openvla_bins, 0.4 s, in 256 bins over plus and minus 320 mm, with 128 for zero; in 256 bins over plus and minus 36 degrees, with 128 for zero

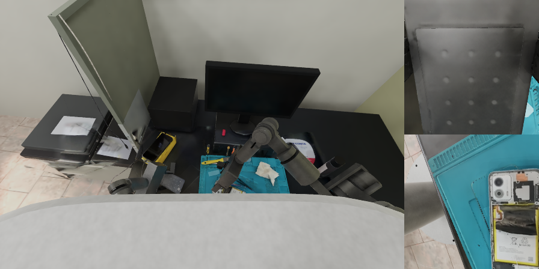R 75 205 771, -36 63 68, 44 -53 73, 94. L -175 223 855, 30 18 94, 39 -92 5, 72. Base. Camera 910, 0 -56 -83

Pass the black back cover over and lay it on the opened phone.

125 128 127 111 116 142 254 134 128 123 157 152 133 181 128 128 128
